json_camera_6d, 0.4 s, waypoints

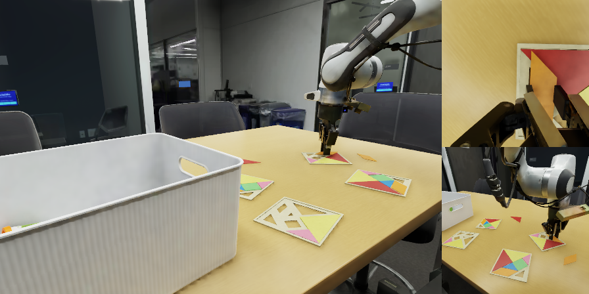R 369 12 915, 1 95 31, -8 31 -95, 28. Camera 273, -2 -97 -26
{"arm": {"position": [0.369, 0.012, 0.915], "rotation": [0.996, 0.012, -0.084, -0.084, 0.311, -0.947], "gripper": 0.028}}

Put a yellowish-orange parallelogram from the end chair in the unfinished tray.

{"arm": {"position": [0.368, 0.012, 0.925], "rotation": [0.996, 0.003, -0.090, -0.086, 0.328, -0.941], "gripper": 0.000}}
